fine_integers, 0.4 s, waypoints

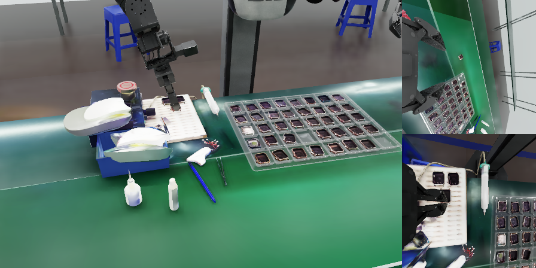R 176 -351 34, -1 25 -97, 100 3 0, 2. L 267 459 247, 76 -28 -59, -36 -93 -2, 92. Camera 1150 -482 650, -78 18 -60, 22 98 0
17622,-35095,3430,-20515,-21174,-2590,228,26711,45893,24722,26327,-5095,13377,9240

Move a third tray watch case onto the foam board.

17534,-35036,2826,-20481,-21136,-2675,1183,26711,45893,24722,26327,-5095,13377,9240
